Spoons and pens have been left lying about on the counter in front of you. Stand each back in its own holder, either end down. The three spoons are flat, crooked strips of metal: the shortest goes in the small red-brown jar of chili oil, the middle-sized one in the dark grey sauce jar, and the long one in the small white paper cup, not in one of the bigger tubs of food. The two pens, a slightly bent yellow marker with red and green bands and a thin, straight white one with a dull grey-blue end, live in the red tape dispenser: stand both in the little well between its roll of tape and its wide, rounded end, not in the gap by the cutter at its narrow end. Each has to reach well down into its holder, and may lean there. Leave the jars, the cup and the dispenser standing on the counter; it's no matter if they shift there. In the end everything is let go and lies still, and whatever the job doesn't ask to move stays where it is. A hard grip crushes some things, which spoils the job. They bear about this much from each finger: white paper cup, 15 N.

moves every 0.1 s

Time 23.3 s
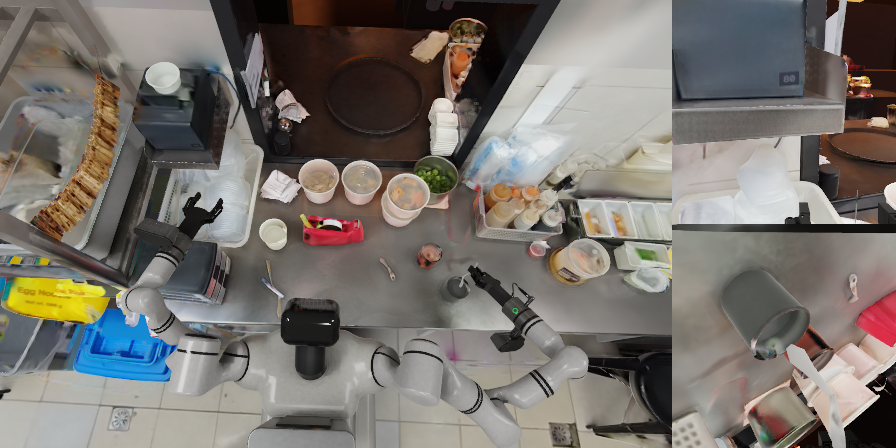C566 R602751328461546580417446491014e591729235 L411729372529523593596498471062e407752269

R501502499
hold
hold
hold
R498508499
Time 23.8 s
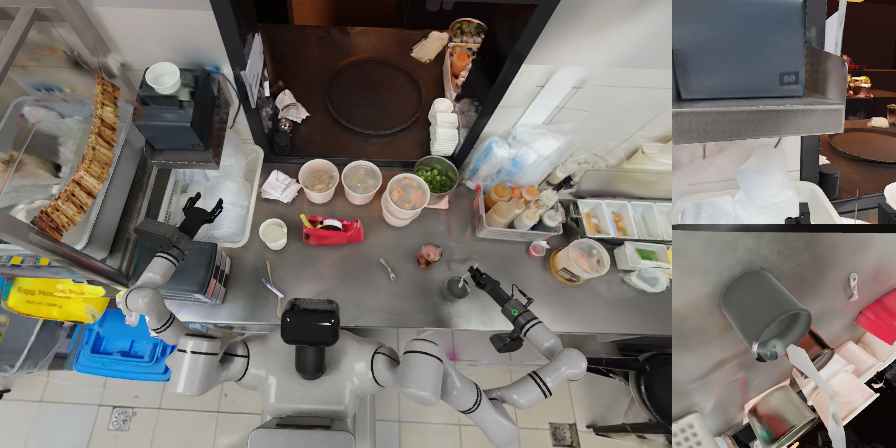C566 R602752327461544581417445490014e590730235 L411729372529523593596498471062e407752269

R497517499
R498526498
R500526499
R500523499
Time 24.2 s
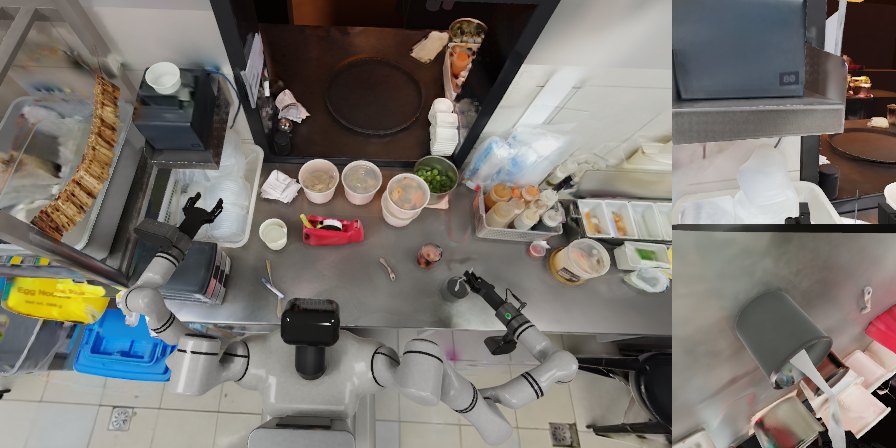C566 R601762327462544581417445490014e587733235 L411729372529523593596498471062e407752269

R499513500
R499511500
R500512500
R500512500
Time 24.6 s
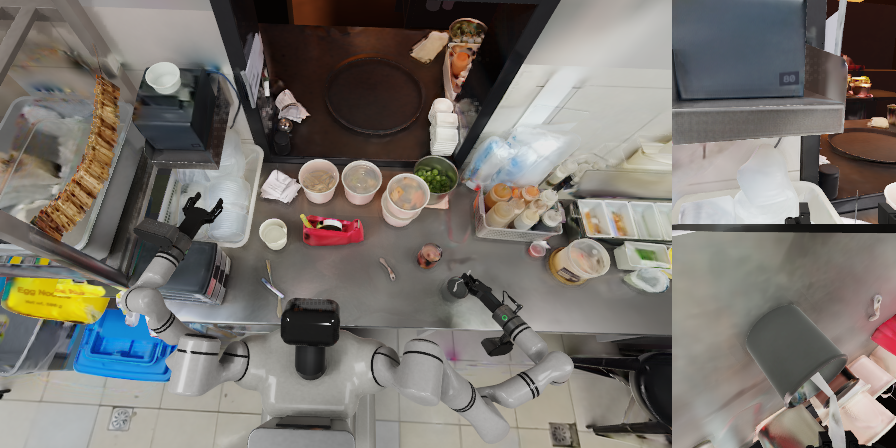C566 R601766326462544581417445490014e586734236 L411729372529523593596498471062e407752269

R500509500
R499509500
R499509500
R499508500
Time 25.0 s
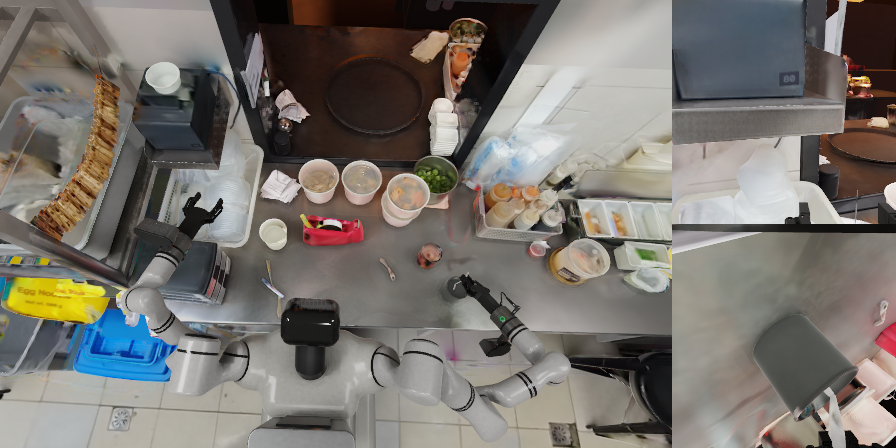C566 R601769326462544581417445490014e586735236 L411729372529523593596498471062e407752269

R500508500
R500506500
R499503501500500500514
R499501501500500500512
